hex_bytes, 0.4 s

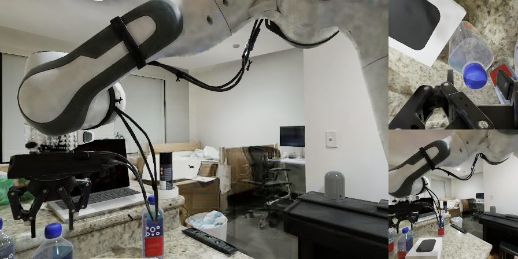R -291 193 480, -8 99 15, -85 1 -53, 60. Camera 365, 0 -1 100, 100 1 0

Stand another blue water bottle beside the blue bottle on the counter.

7FD7FD8017FF805807C65
